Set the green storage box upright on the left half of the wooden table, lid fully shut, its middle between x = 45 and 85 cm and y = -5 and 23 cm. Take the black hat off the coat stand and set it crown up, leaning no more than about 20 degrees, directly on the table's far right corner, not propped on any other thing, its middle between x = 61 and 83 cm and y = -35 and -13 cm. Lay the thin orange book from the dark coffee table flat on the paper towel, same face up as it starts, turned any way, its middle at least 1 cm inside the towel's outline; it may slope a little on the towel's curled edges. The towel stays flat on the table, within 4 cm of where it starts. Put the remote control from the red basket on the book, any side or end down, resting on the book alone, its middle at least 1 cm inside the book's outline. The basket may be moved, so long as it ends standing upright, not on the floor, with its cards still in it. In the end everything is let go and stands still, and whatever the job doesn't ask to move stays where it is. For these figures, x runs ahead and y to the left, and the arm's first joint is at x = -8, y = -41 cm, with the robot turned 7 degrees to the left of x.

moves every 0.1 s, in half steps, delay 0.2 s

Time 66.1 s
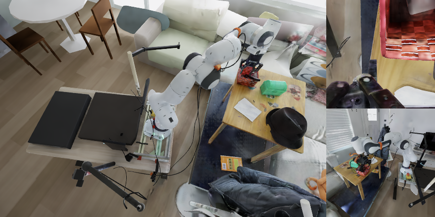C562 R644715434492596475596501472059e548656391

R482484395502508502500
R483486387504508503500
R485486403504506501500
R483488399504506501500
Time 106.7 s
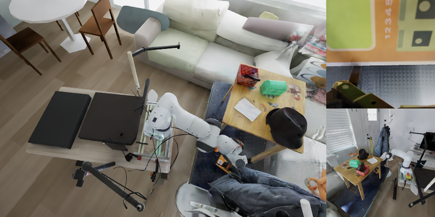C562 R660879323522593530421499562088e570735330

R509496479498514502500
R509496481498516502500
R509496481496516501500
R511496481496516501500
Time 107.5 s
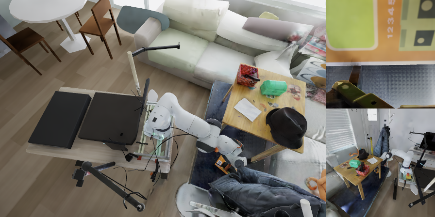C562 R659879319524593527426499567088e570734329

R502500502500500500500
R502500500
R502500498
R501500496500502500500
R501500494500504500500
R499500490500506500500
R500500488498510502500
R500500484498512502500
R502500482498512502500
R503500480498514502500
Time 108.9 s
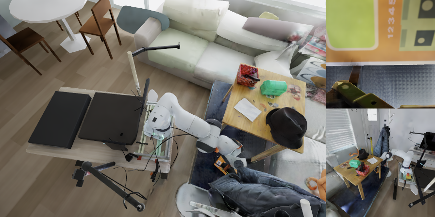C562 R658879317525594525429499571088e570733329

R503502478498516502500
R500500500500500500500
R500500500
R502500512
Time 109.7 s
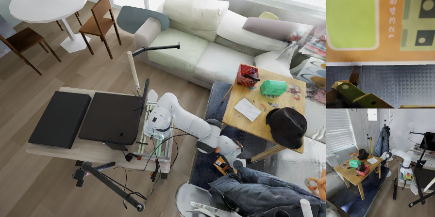C562 R657879315525594524432499573088e570733328

R504498503
R502498500500506500500
R502498498500508500500
R503498496500508500500
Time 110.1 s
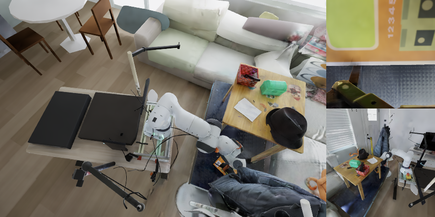C562 R657879315525594524432500574088e570732328

R504498497500508500500
R505498495500510500500
R505498493500510500500
R505498493500510500500
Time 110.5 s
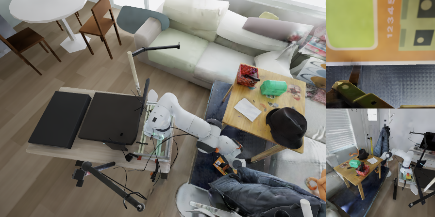C562 R656879315526594523434500575088e570732328

R505498491500510502500
R505498491500510500500
R508498489498510500500
R508498489498510500500
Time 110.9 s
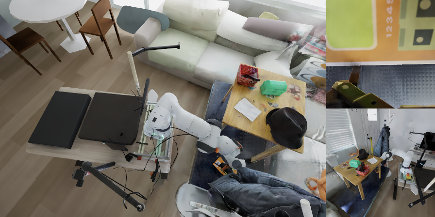C562 R656879314526594523436499577088e570732328

R508498487498510500500
R508498487498510500500
R506498485498512500500
R506498485498512502500
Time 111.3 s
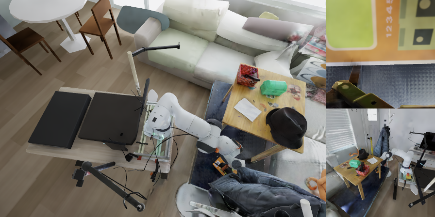C562 R656879314526594522438499578088e570731328

R506498485498512502500
R508498485498510500500
R508498487498510500500
R510498487498510500500
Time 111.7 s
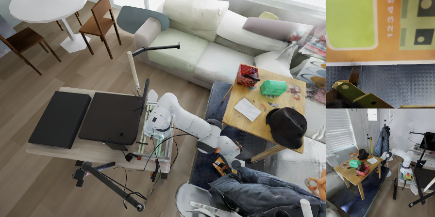C562 R655879312527594521440499580088e570731328

R508498487498512500500
R508498485498512500500
R508498485498512500500
R508498485498512500500
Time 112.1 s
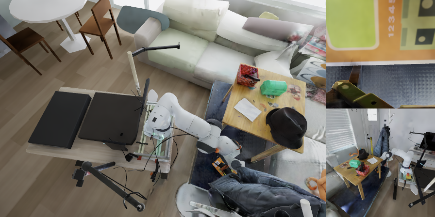C562 R655879311527594520442499582088e570731328

R508498487498512500500
R508498487498510500500
R508498487498510500500
R508498485498510500500e506502515
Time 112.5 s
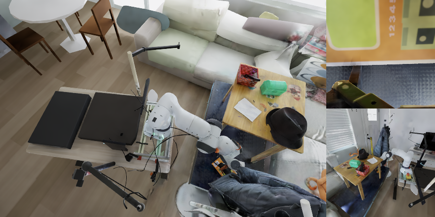C562 R655879310527594519445499584088e570731328

R506498485498512500500e506502515
R508498487498510502500
R500500500500500500500
R500500500
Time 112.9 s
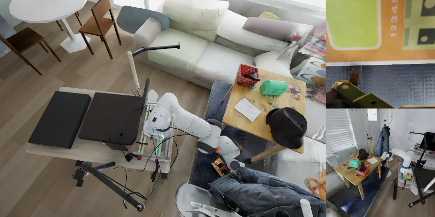C562 R654879309528594518448499585088e570731328

hold
hold
R504500503
R505500505
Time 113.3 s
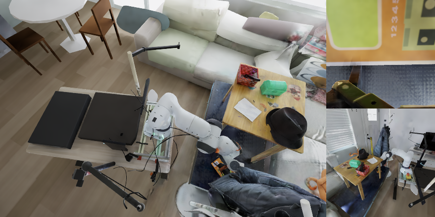C562 R653879308528595517448499586088e570730327

R505500505
R504500503500500500500
R504498501500502500500
R502498498500504500500
R501496496500506500500
R501496494500508500500
R501494494500508500500
R503494492500510500500
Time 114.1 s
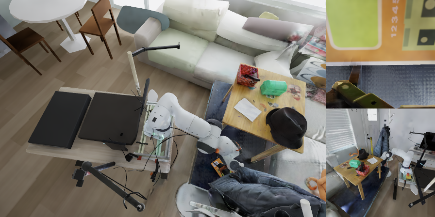C562 R652879308527595517449499586088e570730327

R503494492500510500500
R505494493500512500500
R505494493500512500500
R505494493500512500500
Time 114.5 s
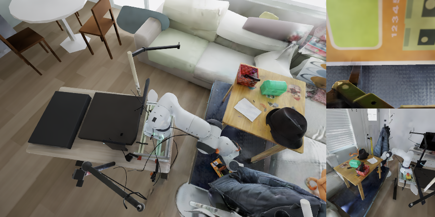C562 R651879306527595516451500587088e569730326

R505494493500512500500
R505494493500512500500
R505494493500510500500
R505494493500510500500
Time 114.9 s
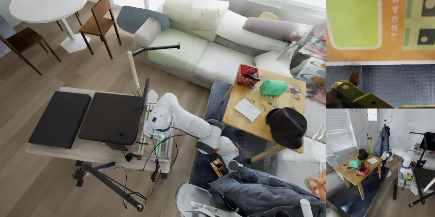C562 R651879306528595515454500589088e569729326

R505494491500512500500
R505494491500512500500
R505494491500512500500
R505494491500512498500
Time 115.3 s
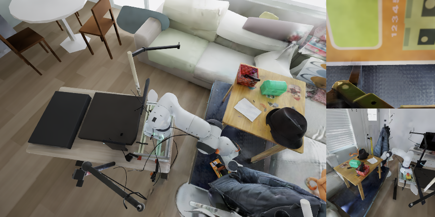C562 R650879305528595514456500590088e569729326

R505494491500512498500
R505496493500512500500
R505496495500512500500
R505496495500512500500
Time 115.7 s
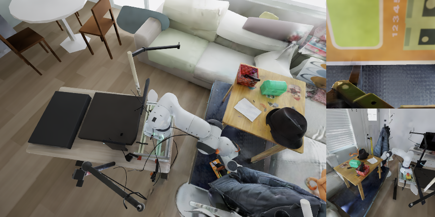C562 R649879303528595513459500591088e569729326

R505496495500512500500
R503496494500512500500
R503496494500512500500
R503496494500512500500
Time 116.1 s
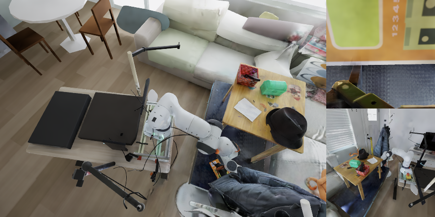C562 R648879303529595512463500593088e569728326

R501496494500512500500
R501496494500512500500
R501496494500512500500
R501496494502512500500
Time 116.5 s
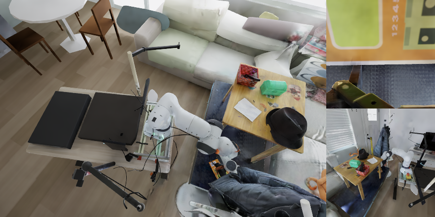C562 R647879302529595510466500594088e569728326

R501496496502512500500
R501496496502512500500
R501496496500512500500
R500496498500512500500
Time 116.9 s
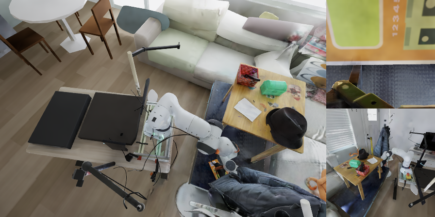C562 R646879301529595509469500595088e569727325

R500496498500512500500
R500496498502512500500
R500498500502512500500
R500498500502512500500
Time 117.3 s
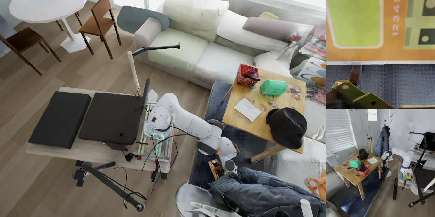C562 R644879300528596508473501596088e569727325

R500498500502512500500
R498498500502512500500
R498498500502512500500
R498498500502512500500
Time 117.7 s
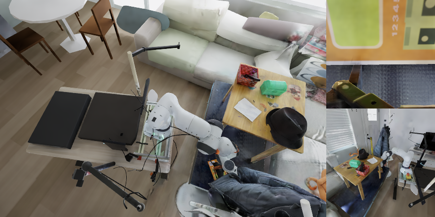C562 R643879299528596507476500597088e569726325

R498498500502512500500
R498498500502512500500
R498498500502512500500
R498498500502512500500
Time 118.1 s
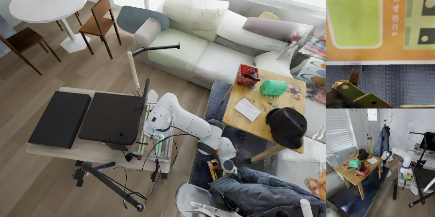C562 R641879298528596505480500598088e569726325

R498498500502512500500
R498498500502512500500
R498498500502514500500
R498498500502514500500
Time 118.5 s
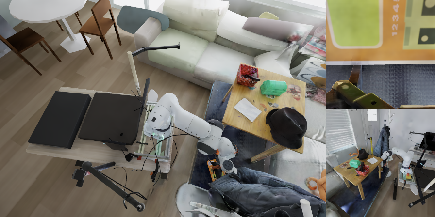C562 R640879297528596504483500599088e569725324

R500500500502512500500
R500500500502512500500
R498500500502512498500
R498500500502512500500
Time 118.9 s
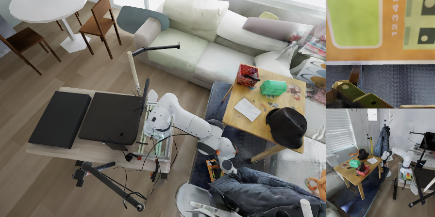C562 R638879297527596503487500599088e569725324

R496500499502514500500e501500504
R498500500502514500500
R498500500502512498500
R498500500500512498500
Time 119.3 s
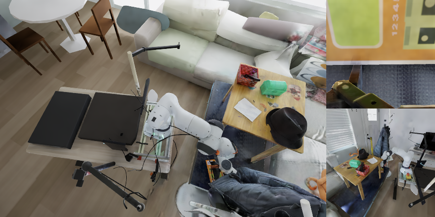C562 R637879296527596502491500600088e569725324

R498500500502512498500
R498500502502512500500
R500500500500500500500
R500500500
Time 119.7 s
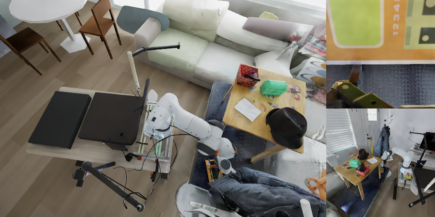C562 R635879295527596500495501600088e569724323

hold
R504500503
R508500503
R510500503
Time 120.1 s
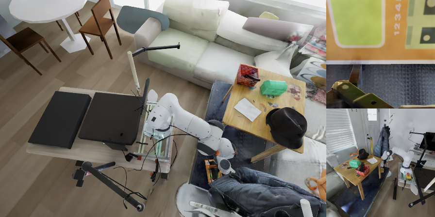C562 R633879294526597500495501600088e569724323

R511500506
R511500506
R510500503500500498500
R508500503
R506498503500504500500
R504498503
R502498502502508500500
